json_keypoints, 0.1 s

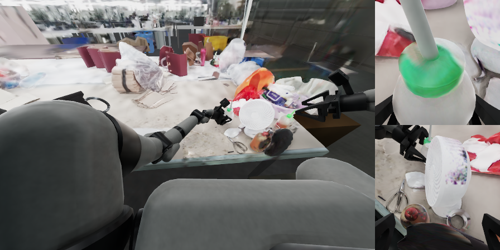R 429 -393 261, 58 54 -61, 68 -74 0, 89. L 606 -191 55, 27 -89 -38, -96 -29 -1, 61. Base. Camera 63 61 532, 70 1 -71, 1 -100 0
{"right": {"points": [359.8, -457.3, 334.9, 392.5, -352.8, 261.4, 466.4, -433.4, 261.0]}, "left": {"points": [574.0, -84.6, 100.5, 567.4, -202.7, 55.0, 645.3, -179.3, 55.6]}, "base": [0.0, 0.0, 0.000]}

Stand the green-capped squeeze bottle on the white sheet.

{"right": {"points": [359.7, -457.2, 334.8, 392.6, -352.8, 261.4, 466.2, -433.3, 260.9]}, "left": {"points": [573.9, -86.7, 104.0, 585.5, -199.7, 60.1, 625.4, -188.0, 60.1]}}
